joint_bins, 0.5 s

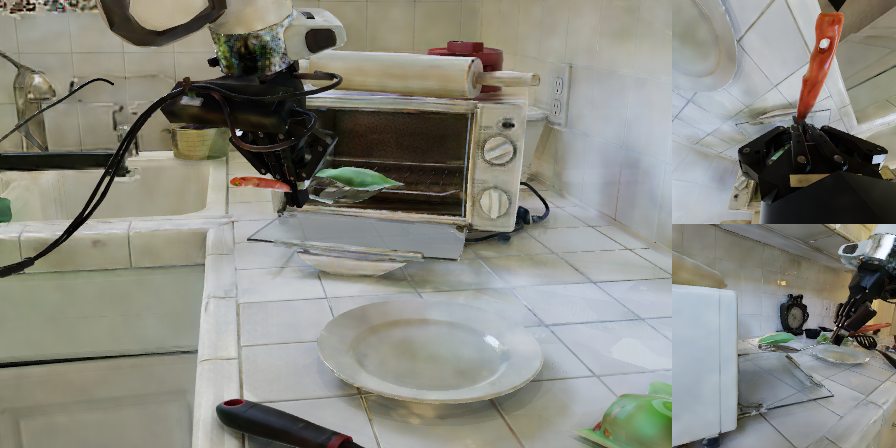R joints -14 -16 24 -143 27 146 -43, 513 112 118, 31 20 -93, -56 83 -1, 6. Camera 172 -631 330, 45 85 -29, 88 -47 0

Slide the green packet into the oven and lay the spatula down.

126 163 139 167 96 122 153 0
